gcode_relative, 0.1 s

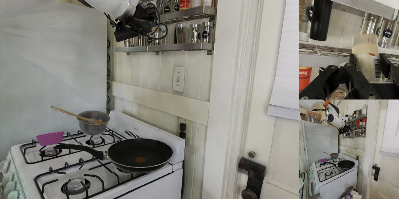R 637 41 610, 93 36 -10, -37 90 -22, 43. Camera 77 -629 456, 64 75 -19, 76 -65 4

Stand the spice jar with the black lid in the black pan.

G91 G1 X-2.0 Y-4.0 Z-14.2 A-0.3 B1.4 C1.0 S3.4
